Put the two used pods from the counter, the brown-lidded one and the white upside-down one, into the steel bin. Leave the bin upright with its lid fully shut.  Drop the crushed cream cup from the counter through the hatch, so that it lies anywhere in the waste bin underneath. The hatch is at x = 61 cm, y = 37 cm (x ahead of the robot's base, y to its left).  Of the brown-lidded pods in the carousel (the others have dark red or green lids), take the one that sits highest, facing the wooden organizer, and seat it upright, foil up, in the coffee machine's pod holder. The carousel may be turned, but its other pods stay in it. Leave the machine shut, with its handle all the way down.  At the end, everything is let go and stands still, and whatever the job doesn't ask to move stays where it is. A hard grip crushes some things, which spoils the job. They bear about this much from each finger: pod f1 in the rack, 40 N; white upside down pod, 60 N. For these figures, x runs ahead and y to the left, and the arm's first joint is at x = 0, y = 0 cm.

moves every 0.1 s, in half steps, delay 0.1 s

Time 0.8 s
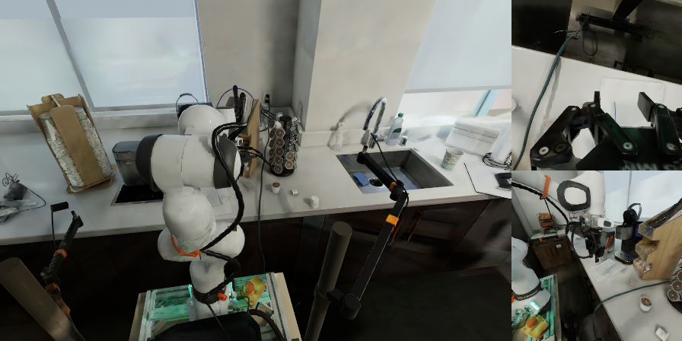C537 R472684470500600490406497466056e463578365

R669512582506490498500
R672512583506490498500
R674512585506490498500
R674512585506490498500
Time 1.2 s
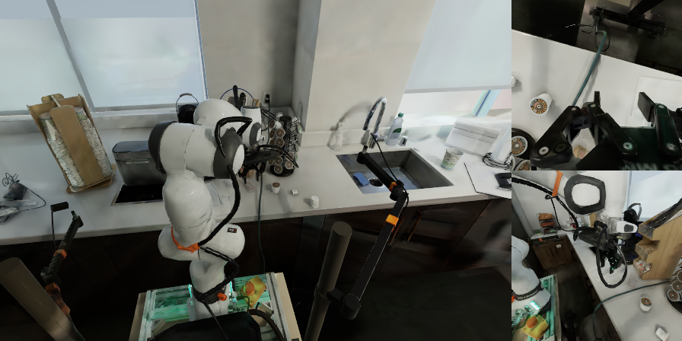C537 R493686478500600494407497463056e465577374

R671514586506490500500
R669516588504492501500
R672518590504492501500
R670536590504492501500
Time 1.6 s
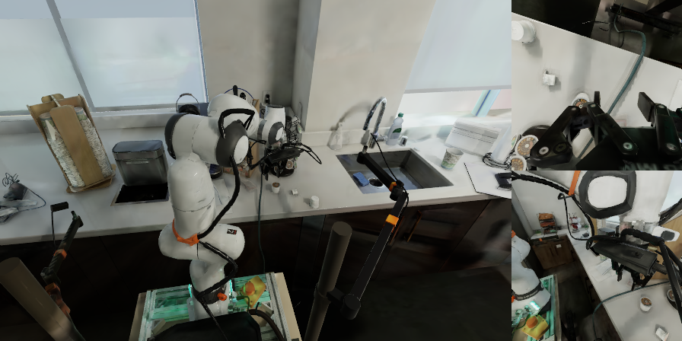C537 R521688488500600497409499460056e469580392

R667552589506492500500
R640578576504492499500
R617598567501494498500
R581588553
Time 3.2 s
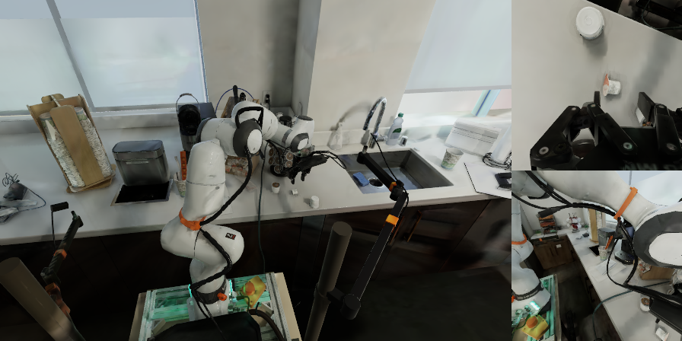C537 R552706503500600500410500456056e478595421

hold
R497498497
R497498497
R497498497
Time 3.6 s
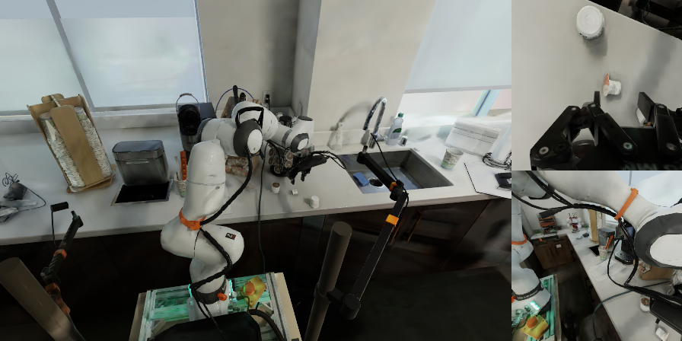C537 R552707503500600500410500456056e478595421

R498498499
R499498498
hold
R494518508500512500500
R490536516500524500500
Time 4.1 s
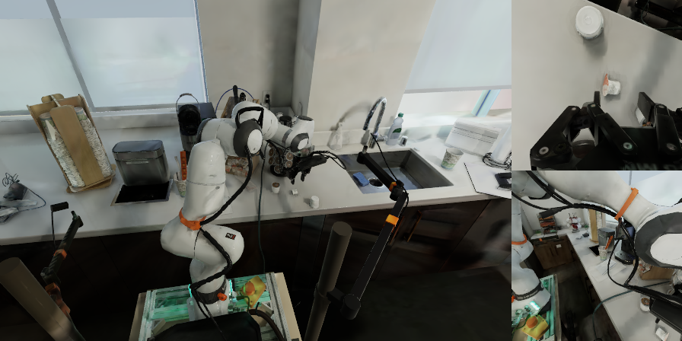C537 R552707503500600500410499456056e478595422

R489560518499526498500
R491578519499524498500
R500582519501516496500
R505580515502512493500
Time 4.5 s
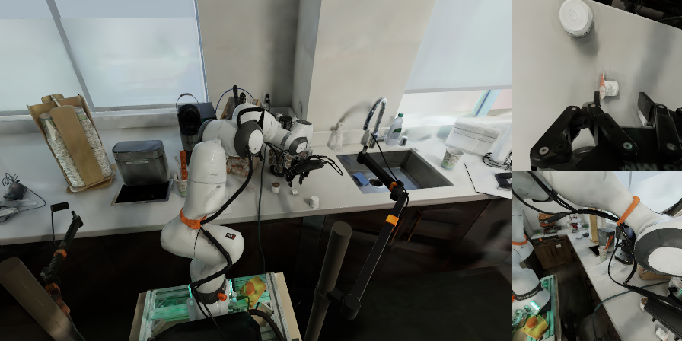C537 R549714504497600499407497464056e479597424

R508568512502508493500
R509556510502506493500
R509544508505506494500
R509538510505506494500
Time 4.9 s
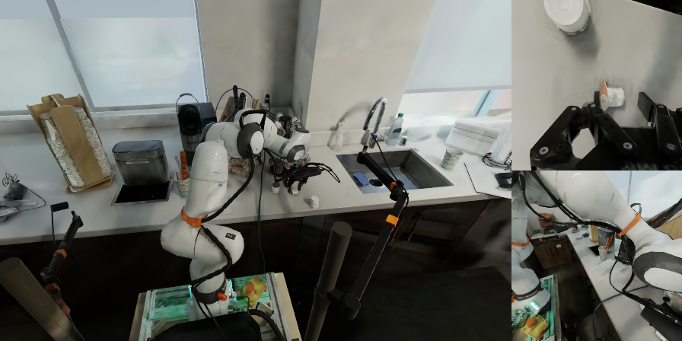C537 R549724505498600498406497466056e480602429

R509526508505506494500
R506516506505504494500
R506508506505504494500
R506504506505504494500
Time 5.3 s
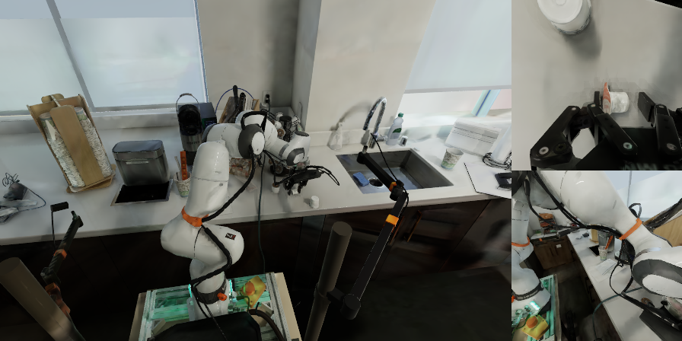C537 R549727505498600498406498467056e480603430

R506504506503504497500
R506504506503504497500
R504504505
R503504503
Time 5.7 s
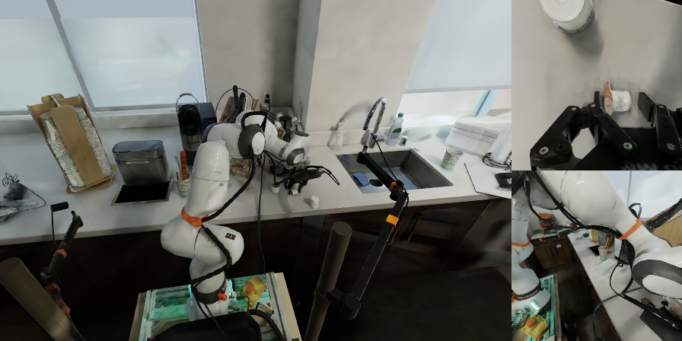C537 R550727506499600499406498467056e480603430

R500504500
R499504498
R499502496
hold
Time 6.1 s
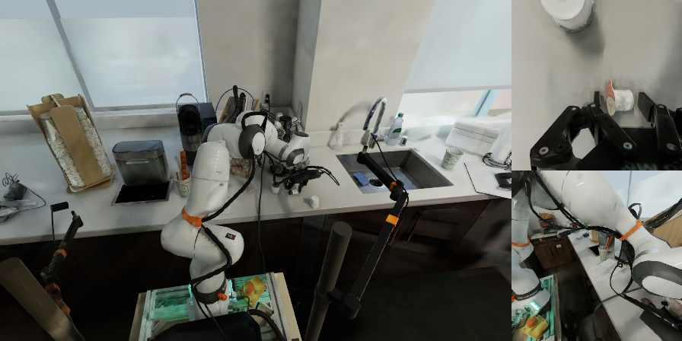C537 R550728506500600500405500469056e481604430

hold
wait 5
R498498499500500500460
R498498499500500500460
R498498499500500500460
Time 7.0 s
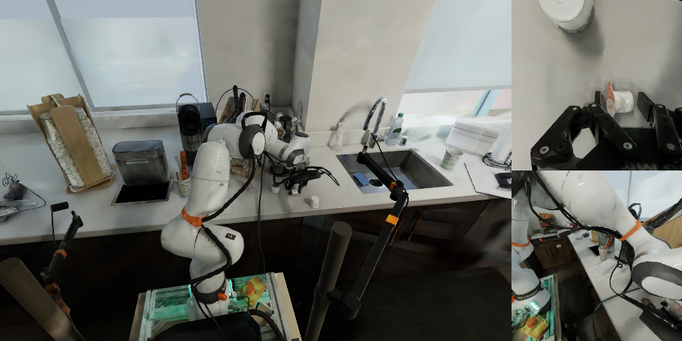C537 R550728506500600500405499469050e481604430

R498496501500500500460
R498496501500500500465
R498498499500500500473
R498500499500500500474
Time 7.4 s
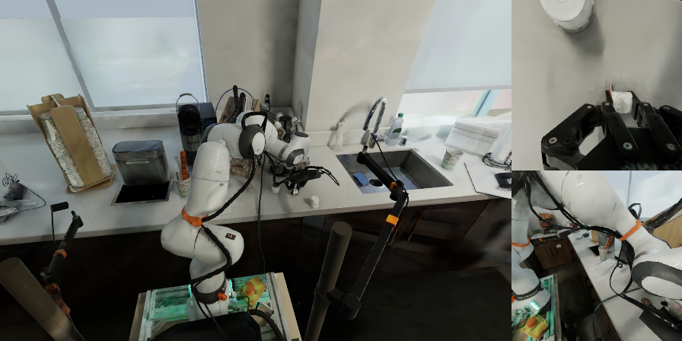C537 R550728506500600500405500469027e481603430

R498498499500500500474
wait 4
R500476500
R500452500
R500404500
R498362494
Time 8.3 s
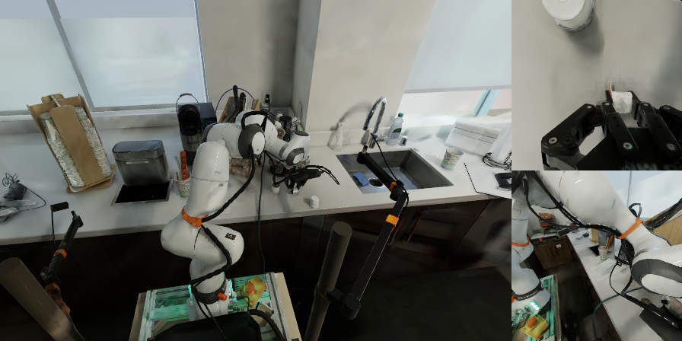C537 R550725507500600501405500469027e480602428

R479332486
R463318482498500501490
R418348473501502502490
R379384462502504501490
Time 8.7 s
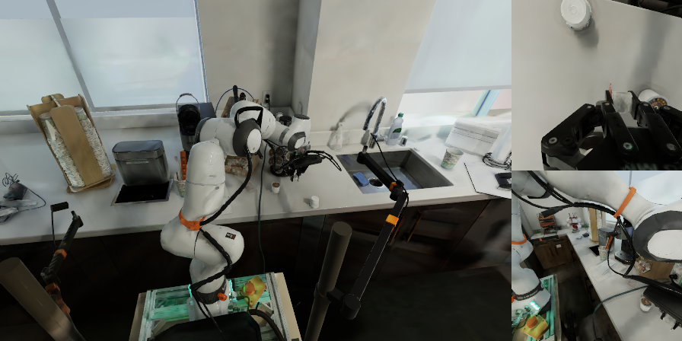C537 R547702508500600503405501469027e477593419

R344434447503506503490
R324466439503506503490
R322482437507506502490
R323486441509506501490
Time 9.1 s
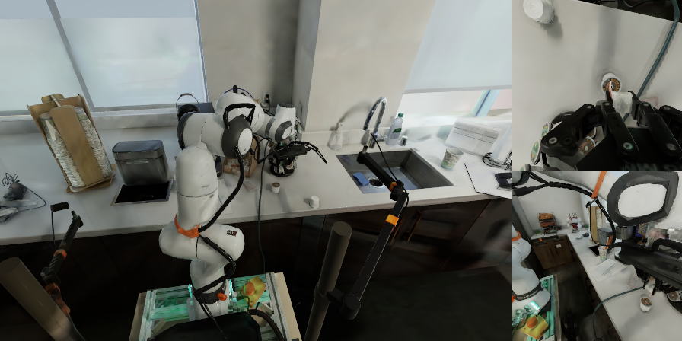C537 R526690504499600506404500472027e470583403

R326482442511506501490
R328480444513506500490
R331476445515506500490
R333476446515508500490
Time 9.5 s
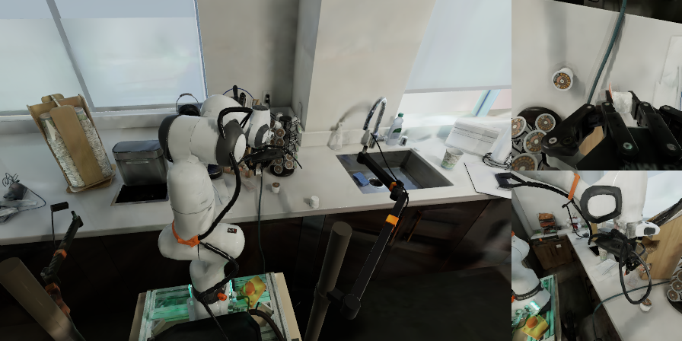C537 R501689498497600509403500474027e466578388

R334476448515508500490
R337478452513508500490
R338478455513508500490
R339478459515508500490
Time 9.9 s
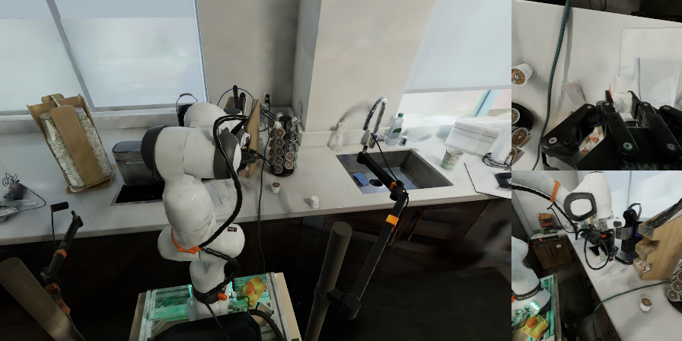C537 R470686490497599517403501478027e463577370

R339482467515508500490
R339484472515508500490
R335488481515510502490
R334490490515510502490
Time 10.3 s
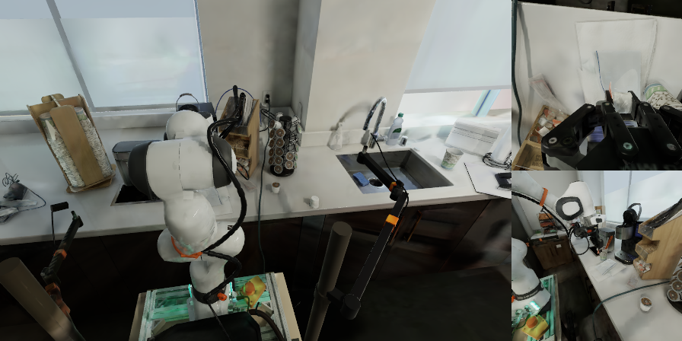C537 R444683485498597524402502481027e461578360

R331494501516510504490
R329498508514510504490
R328502519514510504490
R325508530514510504490
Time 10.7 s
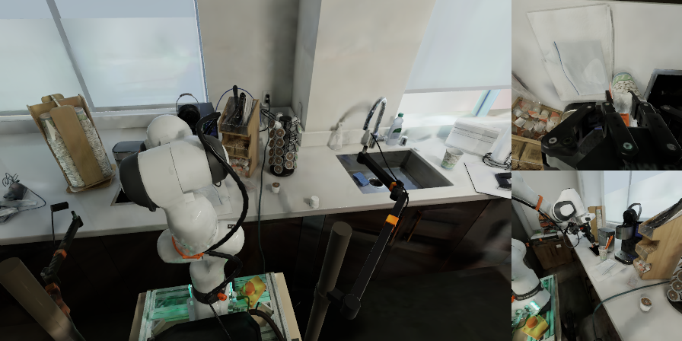C537 R418682482498594533401503486027e457579358

R319512543514510504490
R315512550512512505490
R315516559512512505490
R312516564511512507490
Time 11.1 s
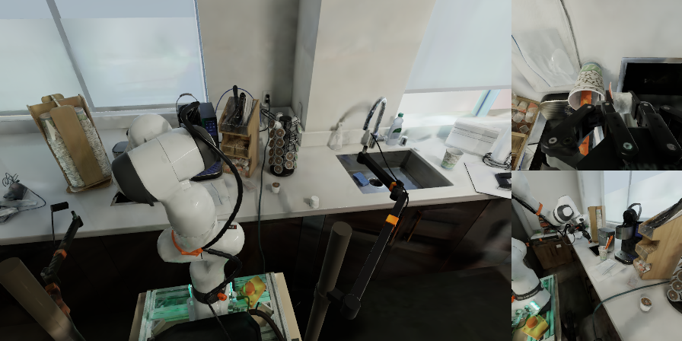C537 R396683482499591541401504490027e451578363

R317526571509512510490
R323536577507510510490
R349554586503510510490
R372568594498510507490
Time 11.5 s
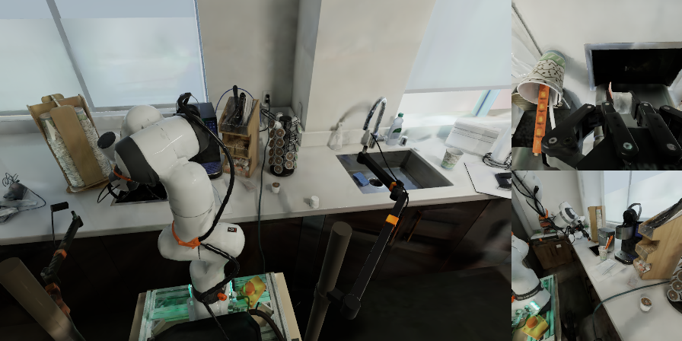C537 R367687486499586551400503493027e445579383

R397586602495510506490
R413598604495510504490
R427608604494508502490
R435612603496508499490
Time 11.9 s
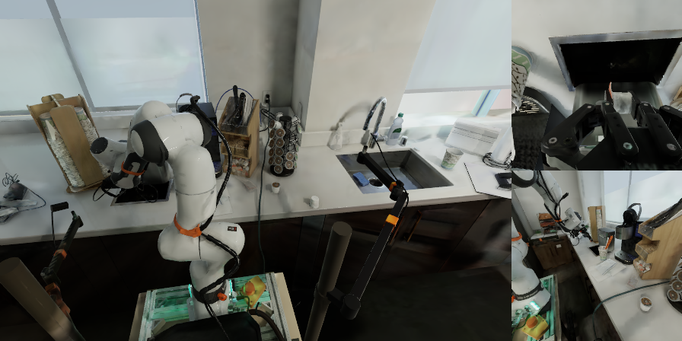C537 R353697495497586551400499495027e442586407

R448596591497508497490
R460578581499508496490
R474550565501506496490
R487528552503506495490
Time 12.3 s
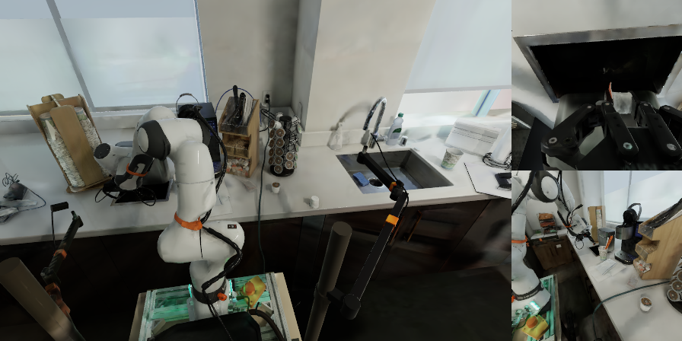C537 R347709502496587549400498495027e438595421

R496514543503506495490
R501508537505506494490
R505506536504506493490
R506508534502506493490
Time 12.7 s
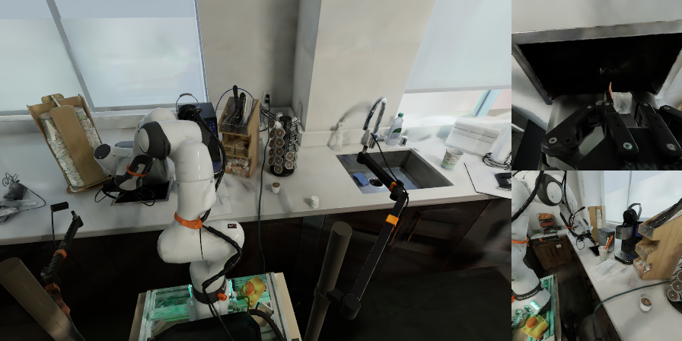C537 R344711505496587549400498495027e437598424

R502510529503506495490
R500510521
R499508511
R499504504
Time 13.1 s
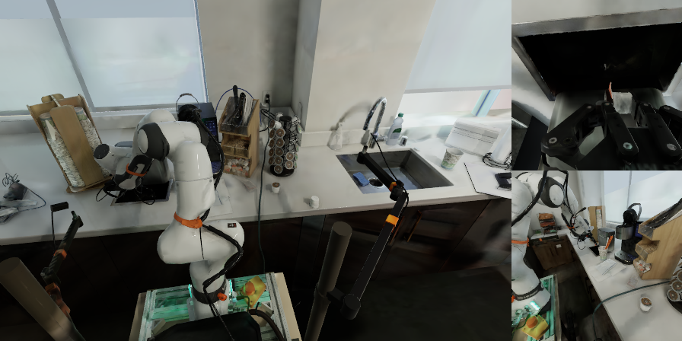C537 R345712508499587550400500498027e436599426

hold
R501494498
R501494498
R503496497
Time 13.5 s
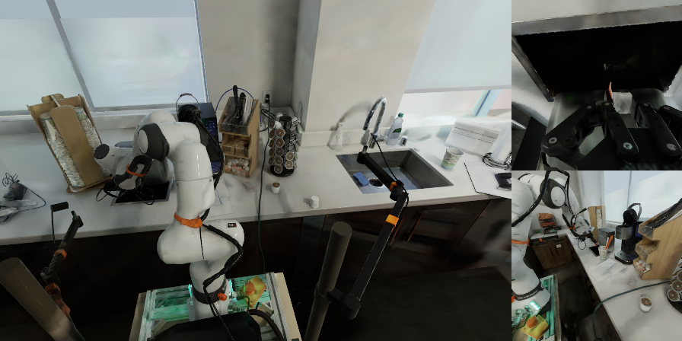C537 R344713509499587550400500498027e435600427

R503496497
R503496497
R503496497
R503496497
R503496497
R503496497500500500530
R503496497500500500530
R505498496500500500530
R505500496500500500522
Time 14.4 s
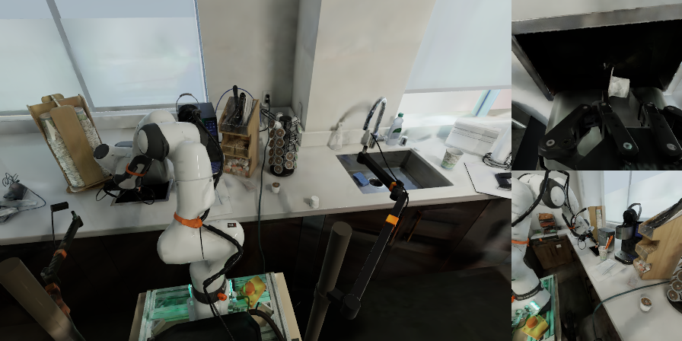C537 R344712509499586550400500498039e435600426

R505502494498500501513
R505502494
R503502497
hold
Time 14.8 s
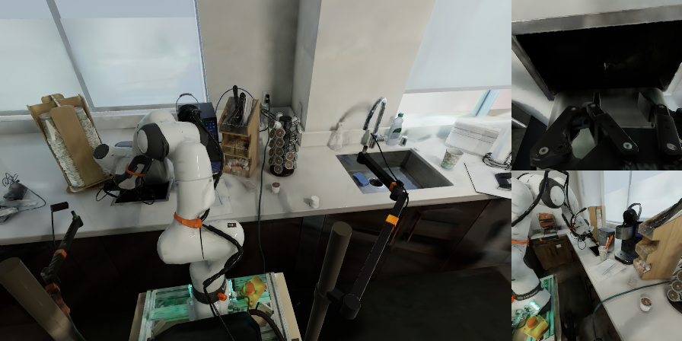C537 R345712509499586550400500498057e435600426

hold
hold
hold
hold
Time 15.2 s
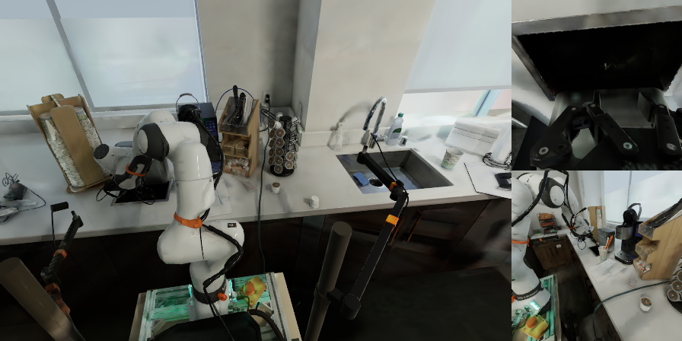C537 R345712509500586550400501498057e435600426

hold
R497482497508500500500
R499464496519502500500
R499428496537504499500
R501400496554506498500
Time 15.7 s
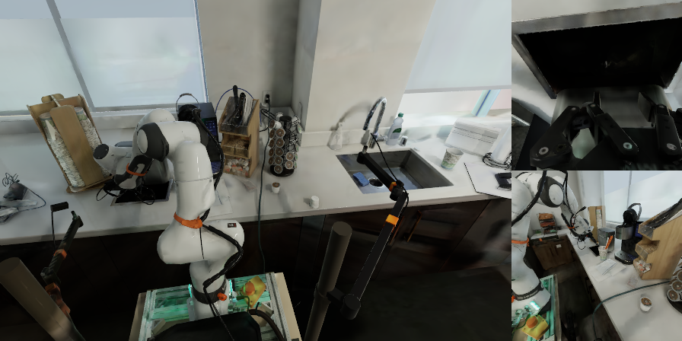C537 R345710509500585553400500499057e435598424

R504382501564508497500
R507374504570508497500
R509376514572504497500
R507384523573502499500
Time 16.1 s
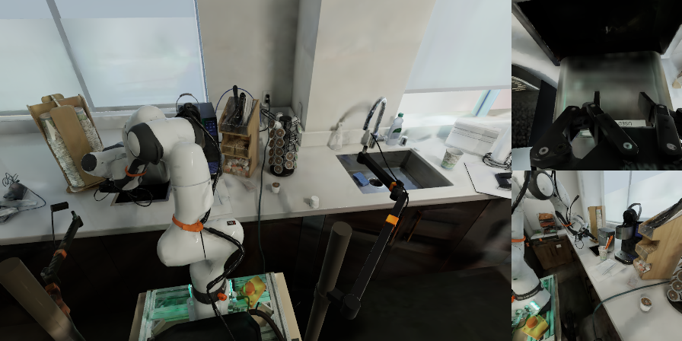C537 R345695509502566575400500503057e434592415

R504396532571498499500
R500406540571494499500
R494416542566492499500
R489422541563490500500
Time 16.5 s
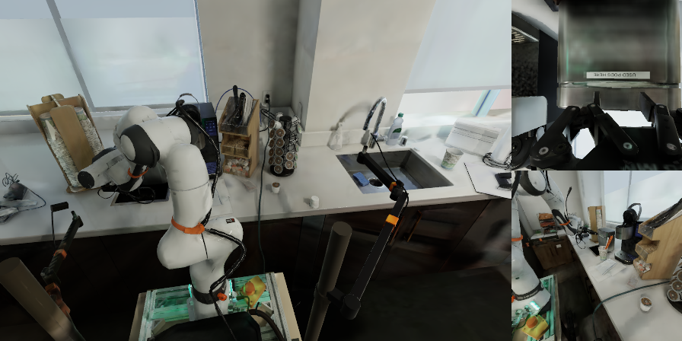C537 R346681513503539592400500503057e433589409

R487440531550492499500
R482456522537492499500
R481476512525494499500
R477490507515494500500
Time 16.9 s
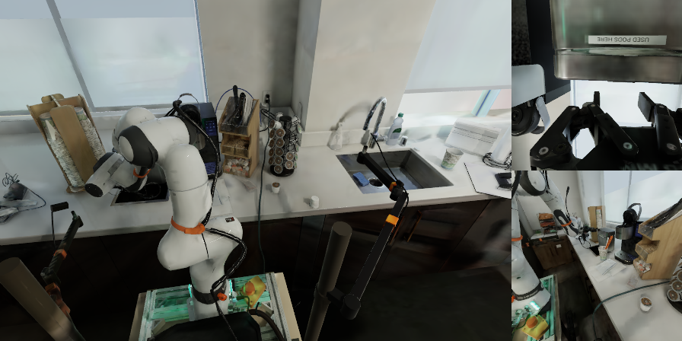C537 R348669519501512599400500500057e432589408

R478500505510496499500
R478504505506496500500
R478506505506496500500
R478506505506496500500
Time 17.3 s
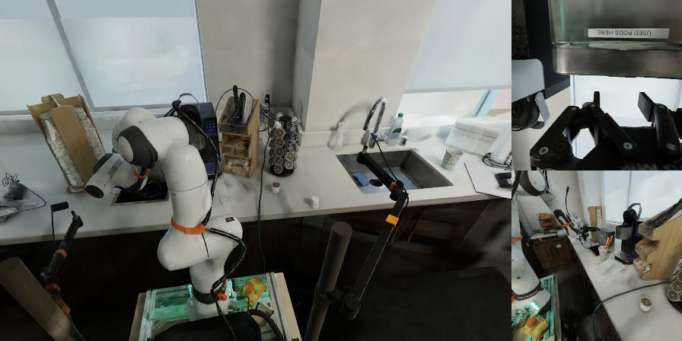C537 R348668519500509600400500500057e431589408

R480506504504496501500
R485506505
R489502505
R492498509
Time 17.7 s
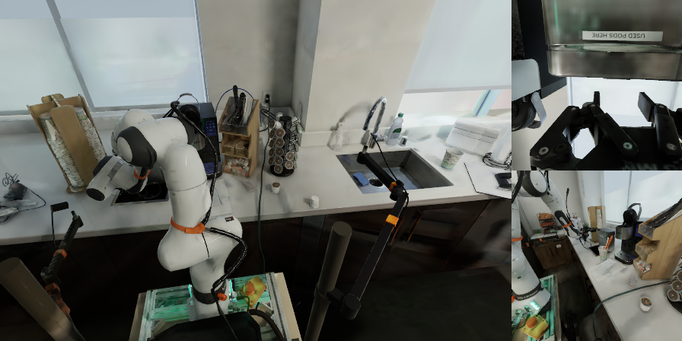C537 R346669518498507600400500498057e430590409

R496496507
R497496505
hold
hold
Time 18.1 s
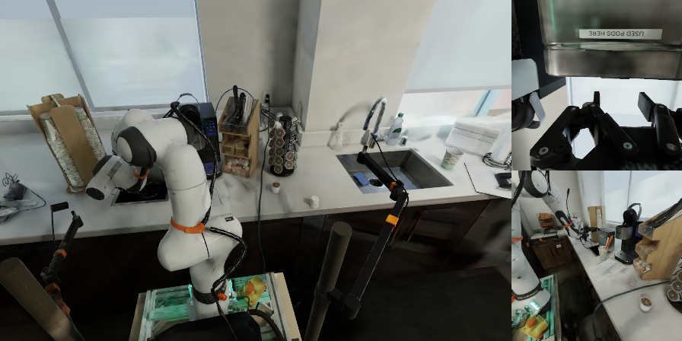C537 R345669519498507600400500498057e430591409

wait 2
R504504505499492498500
R505506511499484498500
R506514521498482499500
R512520526496486499500
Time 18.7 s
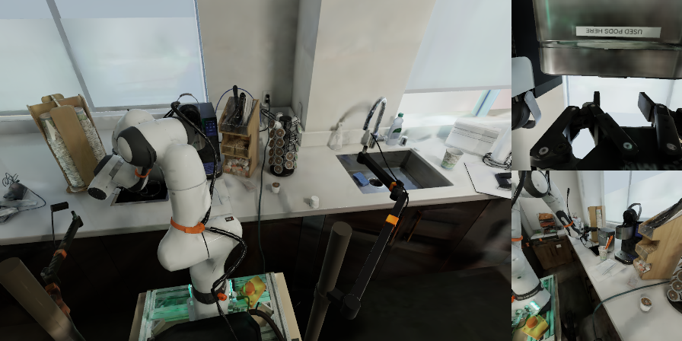C537 R344668521494506600400501494057e430591410

R513522523496490501500
R508522519496494501500
R502520514496496501500
R500518513
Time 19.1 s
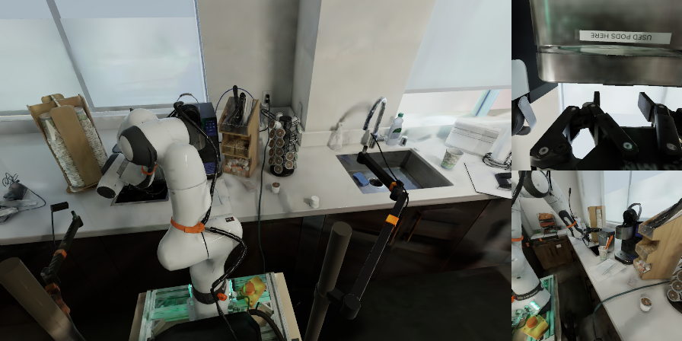C537 R346671524491505599400502491057e431591411

R498516513
R498514513
R499510511
R500508508
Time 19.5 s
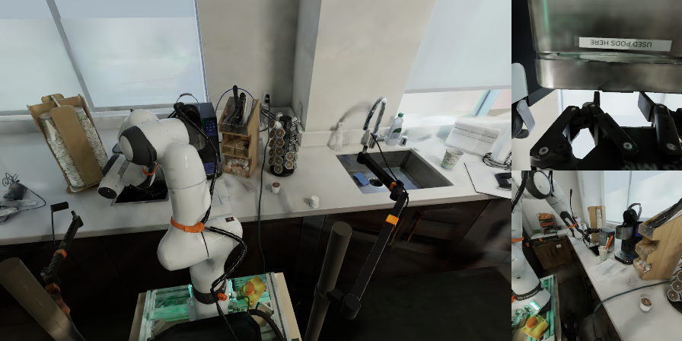C537 R345672525490506599401502490057e430592413

R502506508
R502504506
R502504506
R501504504
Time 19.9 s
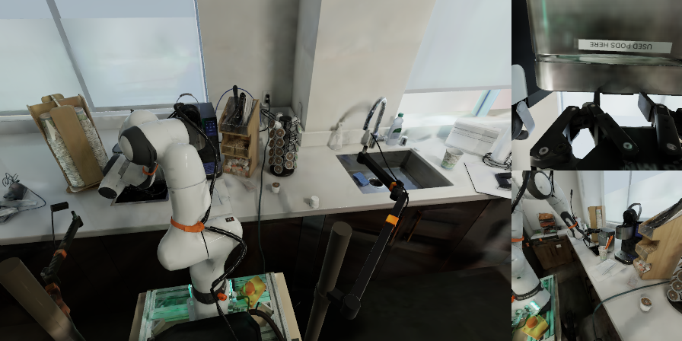C537 R345673526490506599401502490057e430593413

hold
hold
hold
hold
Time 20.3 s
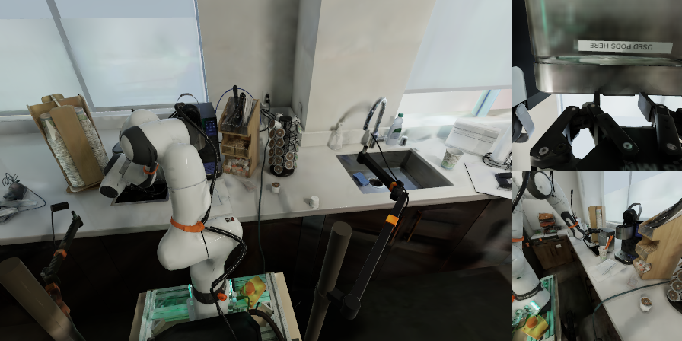C537 R345673527489507599401501489057e430593413

hold
R501502498498500501482
R501502498500500500482
R501502498500500500484
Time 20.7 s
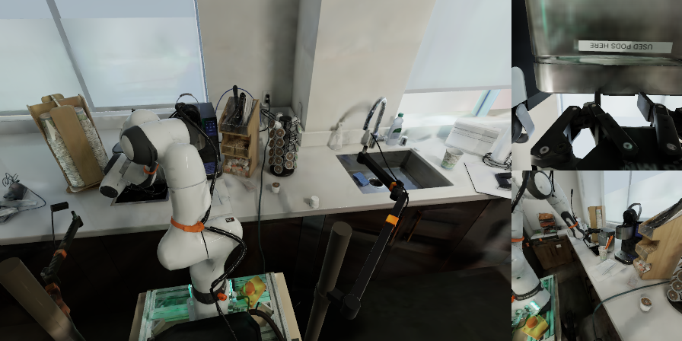C537 R345673527489507599401500489050e431593413

R501502498500500500494
R501502498500500500495
R501502498500500500495
R501502498500500500495
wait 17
R501494498
R501488498
R500474500
R501462502502500501490
R499448504
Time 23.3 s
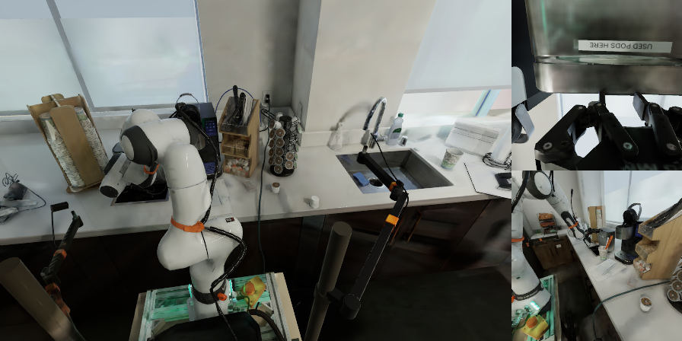C537 R345673527489507599401500489044e431592413

R500436508504500501490
R500424513506500500490
R500412519509502501490
R497404524509502501490
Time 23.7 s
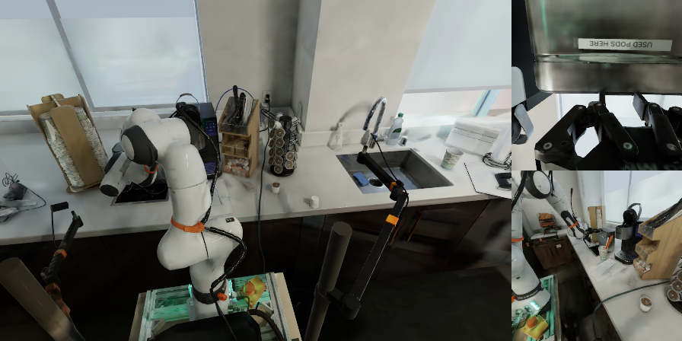C537 R345672527488508599401500488044e431592413

R497396530508502500490
R496396535508502500490
R495396539508504500490
R494402542508504498490
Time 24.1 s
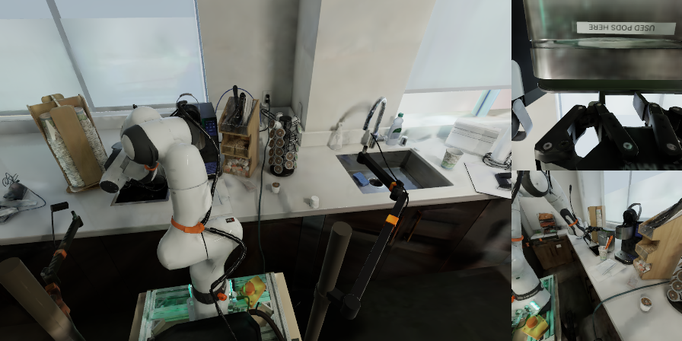C537 R345667528487507599401499487044e433591411

R494408542508504498490
R493414540508504498490
R495418539508504498490
R496422535508504498490
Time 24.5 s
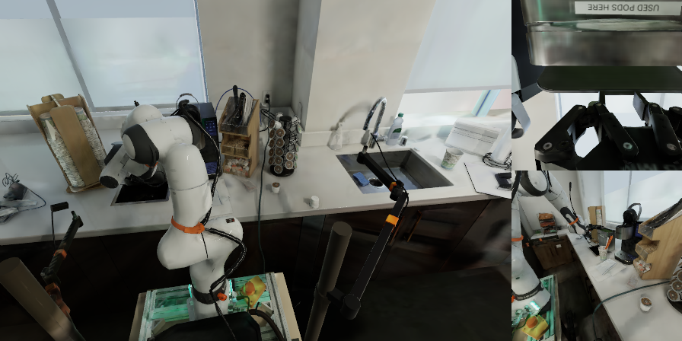C537 R345663530487507599401499487044e433590411

R495426533507504496490
R496430528507504496490
R496434526507504496490
R497438524507504496490
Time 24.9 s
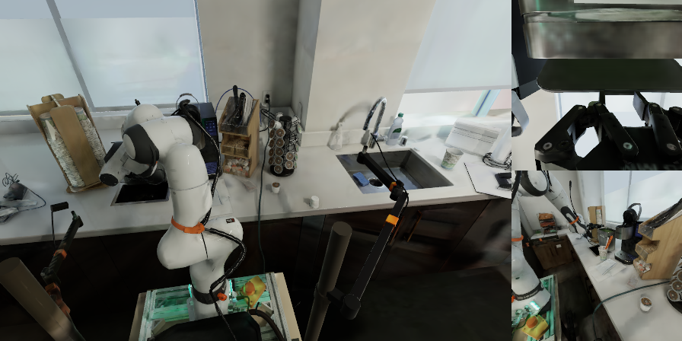C537 R345661531487506599401498487044e434590411

R497440524505504496490
R497440524505504496490
R498444521505504496490
R498458513505502496490
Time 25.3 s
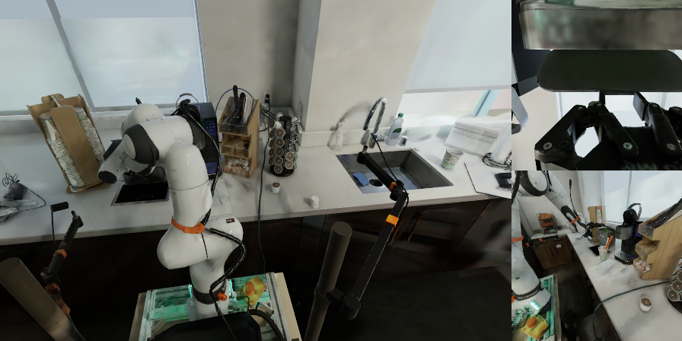C537 R345658533489505599401499489044e434590411

R499478504
R499494498
R500500500
R500500500500500500504
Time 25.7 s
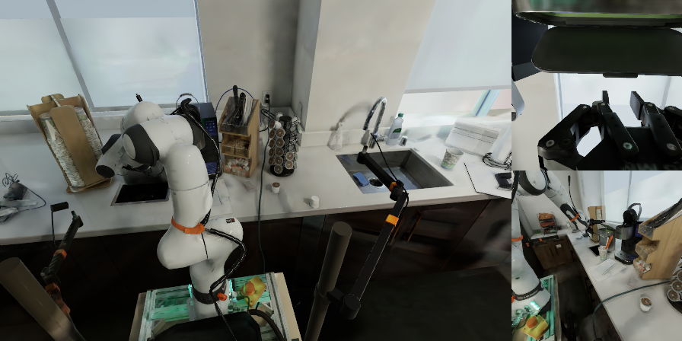C537 R344650535489502599401500489035e434589410

R500508500498500501505
R500512500
R499518498
R499524498
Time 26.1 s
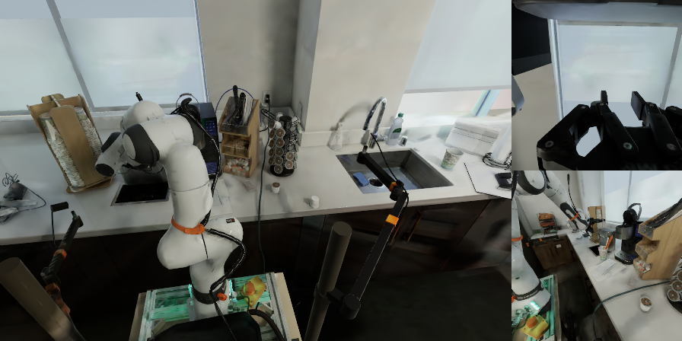C537 R344648536490501599401500490039e435589410

R497526497
R497526497
R499524498
R499520498
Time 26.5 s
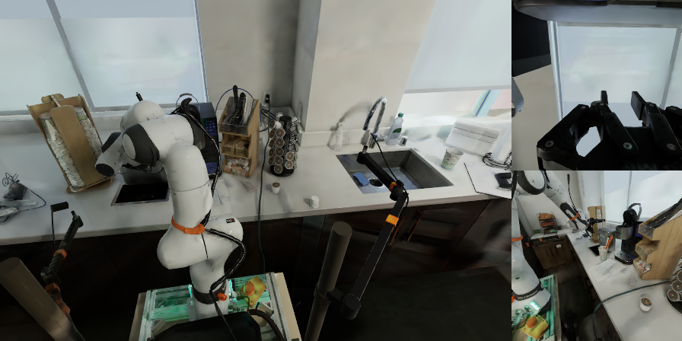C537 R344649535489502599401500489039e434589410

R499512498
R499506498
hold
hold
